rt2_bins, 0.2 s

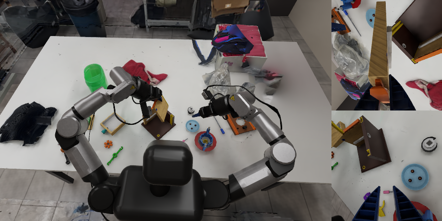R 415 -167 179, 19 60 -78, 47 -75 -46, 22. L 455 33 265, 29 -48 -83, 5 87 -49, 12. Camera -130 -32 1051, 55 3 -83, 5 -100 0

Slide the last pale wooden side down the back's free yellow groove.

0 128 128 128 128 128 128 197 126 125 125 140 114 108 255
